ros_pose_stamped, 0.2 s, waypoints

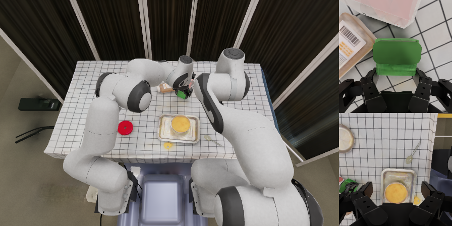R 335 -252 308, 1 -3 -100, -100 0 -1, 85. L 564 -113 32, -1 0 -100, -46 -89 0, 60. Camera -155 -32 1107, 47 0 -88, 2 -100 1
right_pose: {position: {x: 0.3354, y: -0.2523, z: 0.3077}, orientation: {x: 0.706, y: -0.708, z: 0.012, w: 0.006}}
right_gripper: {position: 0.0850}
left_pose: {position: {x: 0.5643, y: -0.1127, z: 0.0316}, orientation: {x: -0.972, y: 0.234, z: 0.003, w: 0.002}}
left_gripper: {position: 0.0599}

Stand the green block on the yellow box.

left_pose: {position: {x: 0.5630, y: -0.1086, z: 0.0766}, orientation: {x: -0.971, y: 0.238, z: 0.002, w: -0.003}}
left_gripper: {position: 0.0199}
